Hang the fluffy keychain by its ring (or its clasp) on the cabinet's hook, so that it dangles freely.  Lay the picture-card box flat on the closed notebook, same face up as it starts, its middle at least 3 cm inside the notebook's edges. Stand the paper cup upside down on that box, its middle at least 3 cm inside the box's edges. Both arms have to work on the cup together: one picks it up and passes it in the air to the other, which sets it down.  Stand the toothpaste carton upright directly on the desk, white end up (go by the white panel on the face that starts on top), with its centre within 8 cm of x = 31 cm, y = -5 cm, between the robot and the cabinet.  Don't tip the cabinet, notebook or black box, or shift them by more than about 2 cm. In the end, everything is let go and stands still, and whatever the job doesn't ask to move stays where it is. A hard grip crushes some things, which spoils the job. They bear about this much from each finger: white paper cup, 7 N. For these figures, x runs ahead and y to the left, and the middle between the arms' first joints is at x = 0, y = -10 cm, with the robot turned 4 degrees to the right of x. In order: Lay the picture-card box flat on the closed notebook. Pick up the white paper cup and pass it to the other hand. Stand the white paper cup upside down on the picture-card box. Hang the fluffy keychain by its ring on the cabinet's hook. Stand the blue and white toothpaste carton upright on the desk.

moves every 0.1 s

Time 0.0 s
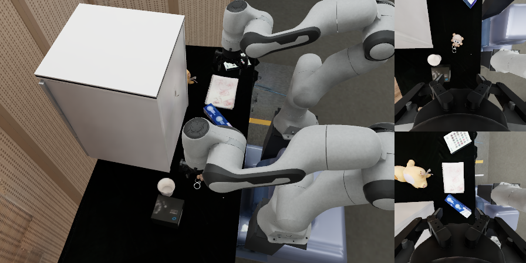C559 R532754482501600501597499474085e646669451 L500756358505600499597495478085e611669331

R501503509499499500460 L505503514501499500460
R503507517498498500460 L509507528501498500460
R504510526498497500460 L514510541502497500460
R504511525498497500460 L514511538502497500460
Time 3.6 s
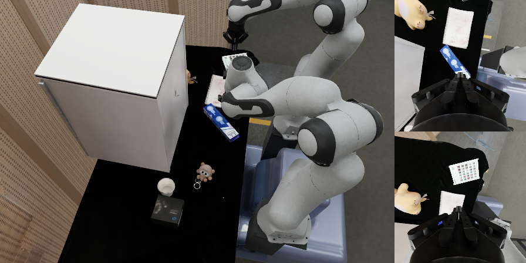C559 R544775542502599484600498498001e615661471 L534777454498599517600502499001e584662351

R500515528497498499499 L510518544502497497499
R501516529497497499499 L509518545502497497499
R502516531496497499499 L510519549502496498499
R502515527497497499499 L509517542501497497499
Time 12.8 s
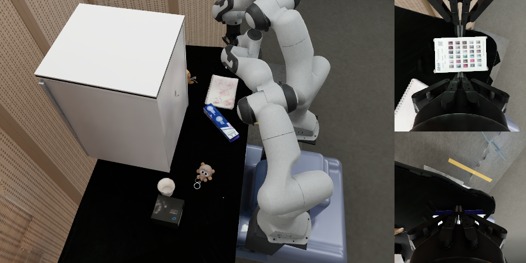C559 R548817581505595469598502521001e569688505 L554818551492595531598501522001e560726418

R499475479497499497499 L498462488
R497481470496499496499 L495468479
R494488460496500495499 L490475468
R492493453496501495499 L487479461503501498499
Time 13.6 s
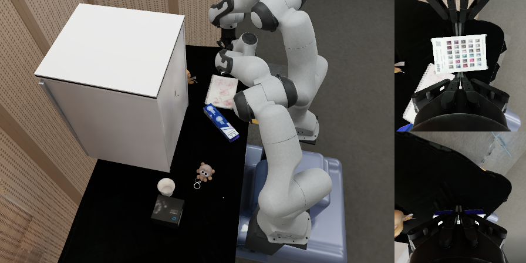C559 R539812564504595468597503522001e572679495 L546814535492596529598501522001e554707410

R490496447498501495499 L485479455505500500499
R490496448498501495499 L484479456505500500499
R490496448498501496499 L484479456506501500499
R489496449498501496499 L484479457506501500499
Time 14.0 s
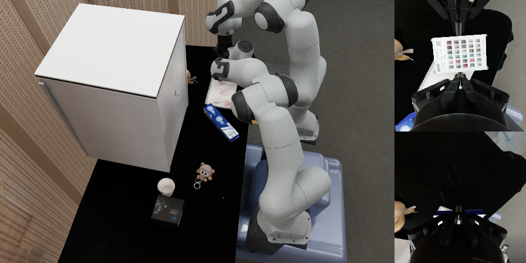C559 R534812552504595468597503522001e573676490 L541814522493596528597501522001e551698404

R489496449498501496499 L483479457506501500499
R488496449498501496499 L483479457506501500499
R490497454498501496499 L486478462506501500499
R492497458498501496499 L488478466506501500499
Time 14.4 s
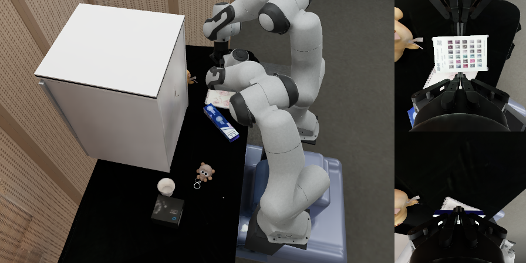C559 R529812540505594468597503522001e575673486 L535814510493596528598501522001e548692398

R495500467499501496499 L493481475506500500499
R497503473499501496499 L497485482506500500499
R500510482499501496499 L500492490506500500499
R501516487499501496499 L501497495506501500499
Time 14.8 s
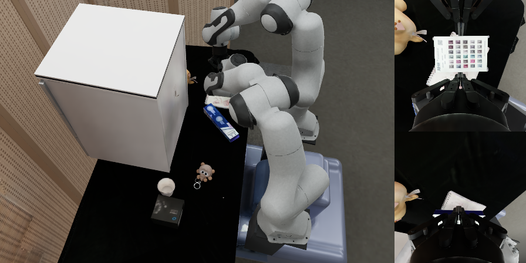C559 R528813534505594468597502523001e576672484 L534815504493596529598500522001e548689395

R501519491499502497499 L501500499505501500499
R500521493499502497499 L500502501505501501499
R499518496498502497499 L499500504505500501499
R498518497498501497499 L499501506506500501499
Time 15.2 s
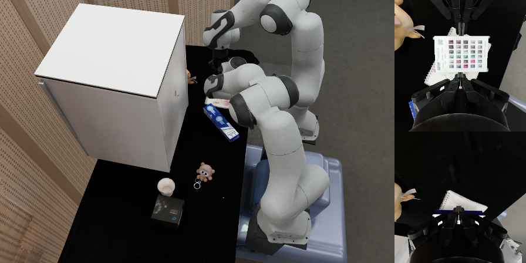C559 R528816532505595468597502522001e575672484 L534818503493596528598501522001e548690395

R498518498498501497499 L499501506506500501499
R497516498498501497499 L499499507506500501499
R497515498498501497499 L499499507506500500499
R497514499498501498499 L499499507506500500499
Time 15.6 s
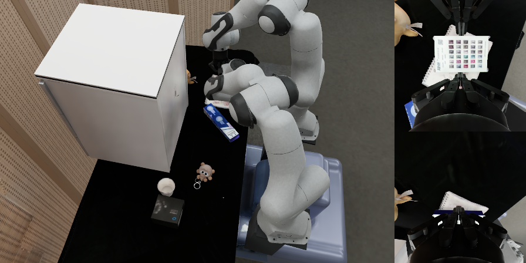C559 R529818532506595469598501522001e574673484 L534820502493596528598500522001e548691397

R496513499498501498499 L499499507506500501499
R496513499498500498499 L499499507505500501499
R496513499497500498499 L499500507505500501499
R496512498497500498499 L499501507505500500499
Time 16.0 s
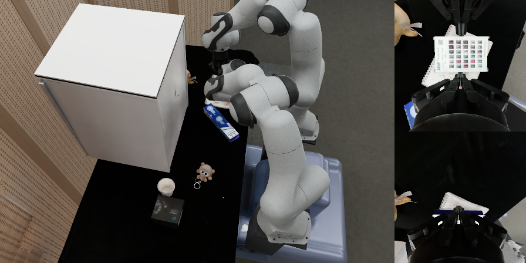C559 R529818532506595469598501521001e573674484 L534821503493596529598501521001e548691397

R496512498497500498499 L499501507505500500499
R496511498497500498499 L499501507505500500499
R496511498497500498499 L499501507505500500499
R496511498497500498499 L499501507505500500499
R496511498497500498499 L499501507505500500499
R496511498497500498499 L499501507505500500499
R496511498497500498499 L499501507505500500499
R496511498497500498499 L499501507505500500499
R496511498497500498499 L499501507505500500499
R496511498497500498499 L499501507505500500499
R496511498497500498499 L499501507505500500499
R496511498497500498499 L499501507505500500499
R496511498497500498499 L499501507505500500499
R497504506497500498499 L501499497505500500499
R497498513497500498499 L503498487505500500499
R496494517497500498499 L504494483505500500499
R495491520497499498499 L505491480504500501499
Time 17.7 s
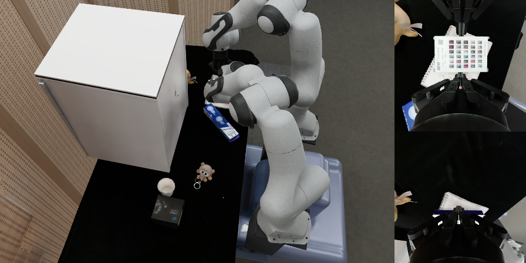C559 R529818532506594467598501521001e573674485 L534821503494595532598499521001e548691396

R496486521 L504477473502500501540
R496480522 L504463467501500501540
R498476523 L503451460500499501540
R498477523 L502455459500499501540
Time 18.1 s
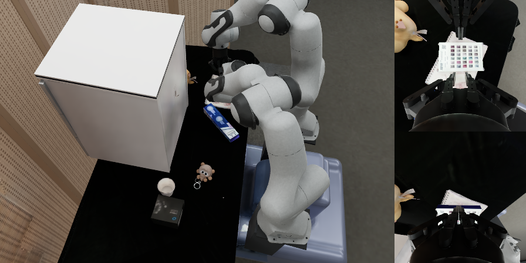C559 R528815532506593464598502522001e574673485 L534813502493593535598499521033e549687393

R499473524503500498540 L499459449497500501540
R500471524503500498540 L498465442494501501540
R501469524503501498540 L497467437492502501534
R500474523503502498540 L498474443493501501522
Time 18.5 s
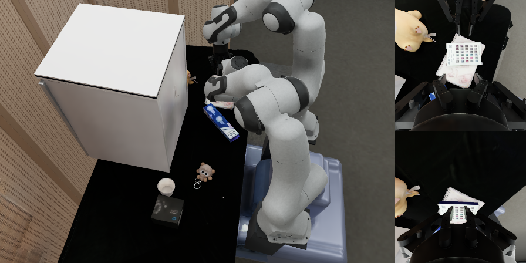C559 R529809533506593464597503523036e578671483 L532802494493594533598501519080e550678383

R500474520504502497540 L495480439492502502510
R500474518504503497533 L492486435490503503500
R501472516504503497520 L490489429488504504500
R501475515504503497507 L492492437490503503500
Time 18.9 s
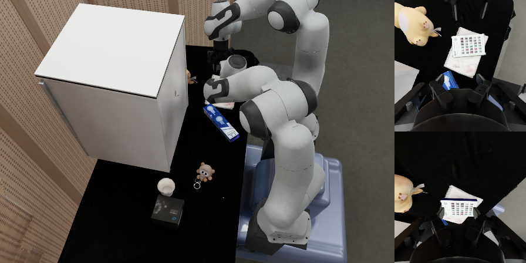C559 R528803533505593464598503522075e582669482 L527797484492596527599504515085e553673376

R501476511505504497500 L491491436490503504500
R501477507506505497500 L490491433489504504500
R501476502507506497500 L488491429488505504500
R500479503507505497500 L491493436489503504500
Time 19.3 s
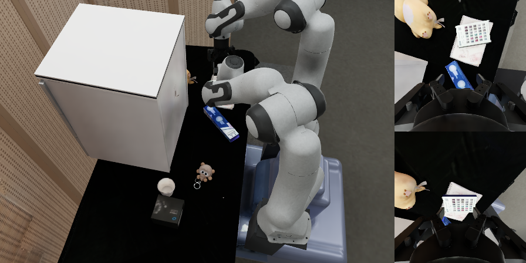C559 R528798531505594466598502519075e587666479 L522794473490598519599508509085e556669370

R499481501508506497500 L491493435489503504500
R498483501509506498500 L491493433489503504500
R497484499510507498500 L490492429488504504500
R496486502509506499500 L492494436490503504500
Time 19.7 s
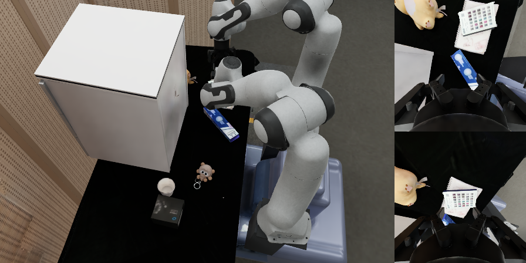C559 R528795526505595469599500515075e592664476 L518792462488599511599512502085e561666365

R495486501509507499500 L491494435491503504500
R495485501510507499500 L491495432491503504500
R494485499511508499500 L489495427491504504500
R494486502510507500500 L491497434492502503500
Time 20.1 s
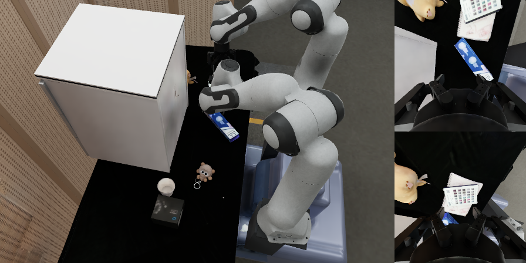C559 R528794520504596473600499510075e597663473 L513789452485599506599515495085e565664360

R493485500509507500500 L491497433493502503500
R494484500509507500500 L492497431493503502500
R493484499510508500500 L491497427493503502500
R493485503509507500500 L494498434494502502500
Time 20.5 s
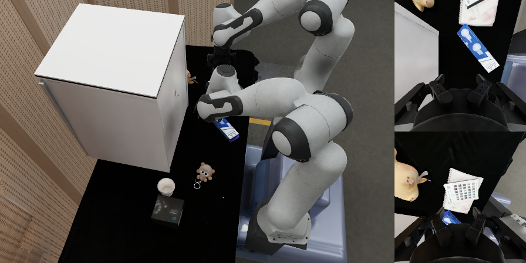C559 R527792515503597476600498505075e603662471 L508788440484599502598516489085e570662355

R492485501510507500500 L495499433495502501500
R492484501510507500500 L496500431496502501500
R491483499510508500500 L495500427496503500500
R491484501509507501500 L498501435496502501500
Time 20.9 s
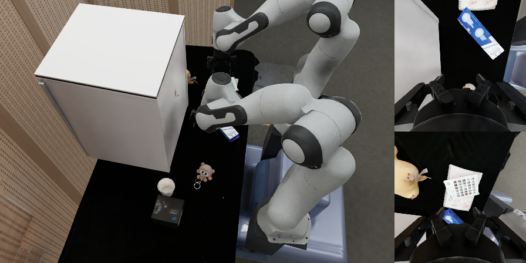C559 R527790510503598481600497500075e607661468 L503786428484599501597516483085e574661350

R491484501509507501500 L498501434497502500500
R490483500510508501500 L499502434498502499500
R490483498510508501500 L499503430499503499500
R490484501509507501500 L501504437
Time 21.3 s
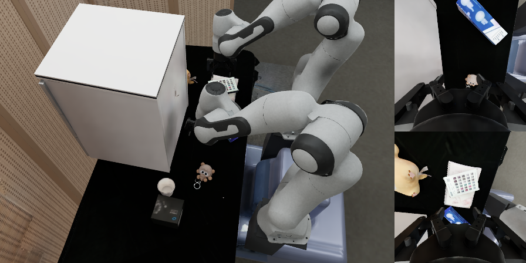C559 R526788504503599485600497495075e612661465 L499786416485599500596515478085e577661346

R489483500509507502500 L503504437501502499500
R489482500510508502500 L504505437502502498500
R488482498510508502500 L503506434503503497500
R489483501509507502500 L505506443502502498500
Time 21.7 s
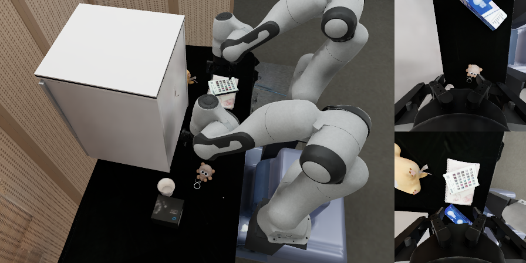C559 R525786499502599489599497490075e616661463 L494785403488599502596512473085e580661341

R489482500509507502500 L506507443503502498500
R488482499509508502500 L507507444504502497500
R487481497510509502500 L507508440504503497500
R487483500509507502500 L509508448504502497500
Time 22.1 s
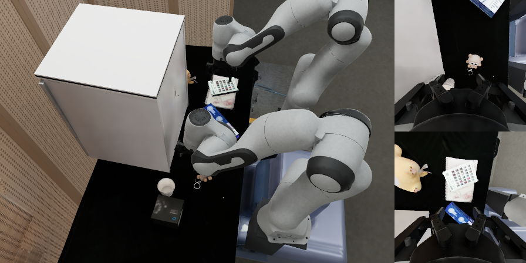C559 R525784494502600494599497485075e619661461 L490786390491599506595510469085e581661337

R488485505508505502500 L509509448504502497500
R489487511506504502500 L509509449504503496500
R490488514505504502500 L507510446505504495500
R489488515505504502500 L511509455504502495500
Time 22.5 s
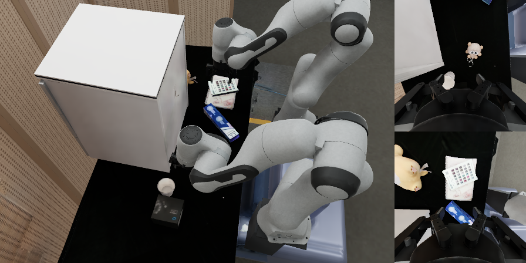C559 R525783493502600496599498483075e620661460 L485786377494599509593509464085e580661334

R489488516505503502500 L504512462505503493500
R490489514504503502500 L496515469507504491500
R492491511502502501500 L487519471508505490500
R495495508 L490521478505503491500
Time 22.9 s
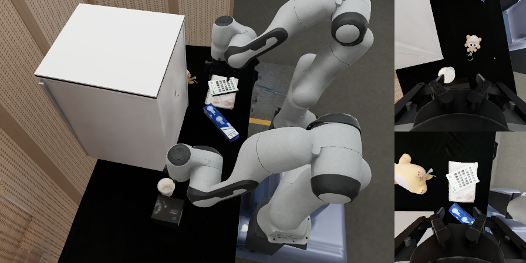C559 R522781495499600500598501481075e621661460 L480787368499599517591508460085e577661333

R498498506 L484527489503503491500
R501501503 L482530501503503490500
R502502501 L480530506504503490500
R502503500 L481529504503502490500
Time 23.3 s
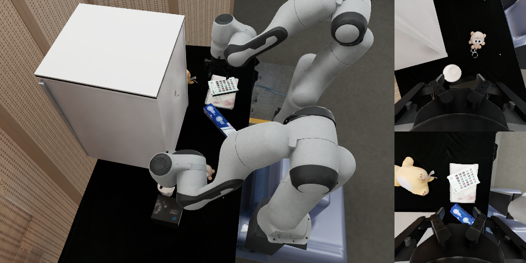C559 R522780497499600500598501480075e621661460 L471791368505598522590505457085e564662339

R501503499 L485528501502501492500
R501502499 L491525499501500493500
R500502500 L496522498501499495500
R499502500 L501518498501498495500
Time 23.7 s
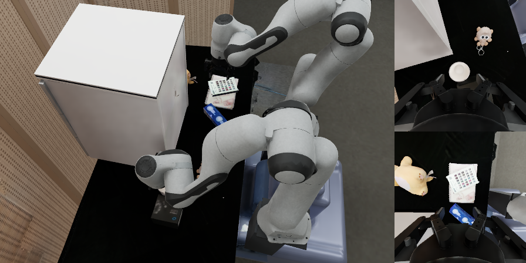C559 R522780496500600500598500480075e621661460 L463796369508597522589503455085e553664346

R499502500 L505515498501498496500
R499502500 L507513498501498496500
R499502500 L507513498501498496500
R499501500 L507513498502498496500
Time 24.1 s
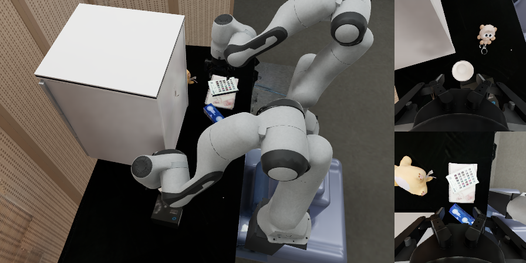C559 R523780496500600500598500480075e621661460 L461797369508597522589503455085e550666348

L508514498502498496500
L510513497501498496500
L513511496501498496500
L514510496501498496500
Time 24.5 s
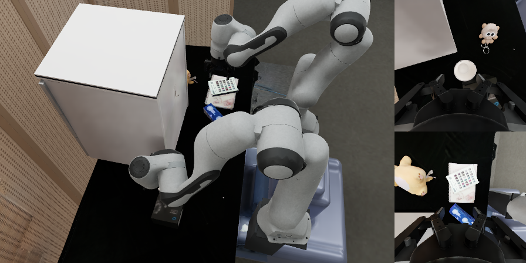C559 R522781497500600500598500480075e620661460 L459798370509597522589502454085e548666349

L515508496501498496500
L516508496501498496500
L514507496501498497500
L511506495
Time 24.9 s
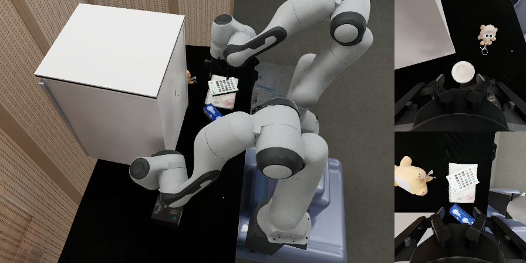C559 R522780497500600500598500480075e620661460 L461800370511597523589500455085e548667349

L508503495
L504501497
L501499498
L500497500
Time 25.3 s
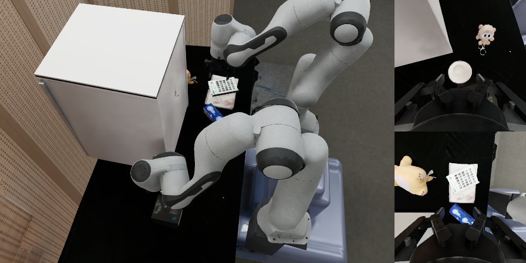C559 R522780497500600500598500481075e620661460 L463801368512597523590499456085e548667349

L500497500
L500497501
L500497501
L500497501
L500497501
L500497501
L500498501
hold
